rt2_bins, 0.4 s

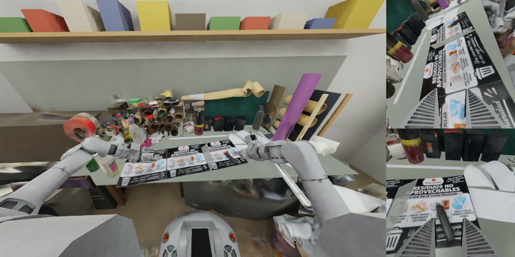R 440 -282 116, 71 8 -70, 12 -99 1, 51. L 413 291 115, 41 -66 -63, -88 -12 -45, 52. Base. Camera -122 25 651, 86 1 -51, 0 -100 -2

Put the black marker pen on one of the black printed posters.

0 128 128 128 128 128 128 145 128 128 128 128 128 128 145 132 129 128
